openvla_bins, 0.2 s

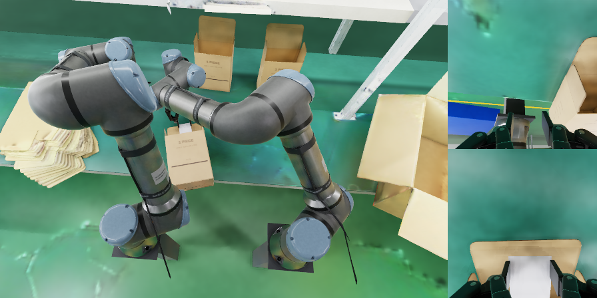R -178 -112 1097, 5 75 66, 98 -15 10, 52. L -345 -103 996, 12 94 31, 98 -16 11, 40. Camera 955, 2 -47 -88

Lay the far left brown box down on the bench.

130 149 122 116 130 125 121 128 128 128 128 128 128 118
